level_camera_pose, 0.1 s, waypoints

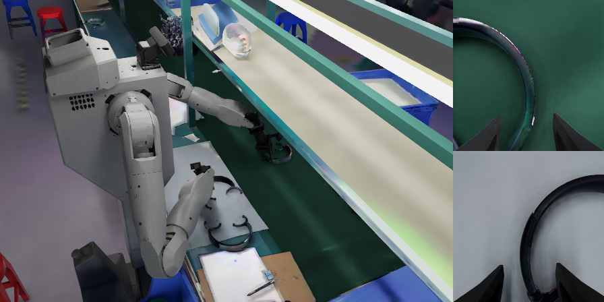R -122 1251 1518, -17 82 55, 95 -2 32, 48. L 217 1268 1816, 45 89 -11, -23 0 -97, 48. Camera 1304, 0 56 83, 100 0 0
R470813630483582555595498532048 L554817704545589489477500403048

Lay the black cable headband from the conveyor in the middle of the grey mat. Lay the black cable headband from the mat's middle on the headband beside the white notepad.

R467816632482581555594499533048 L557820702546588490479500402048
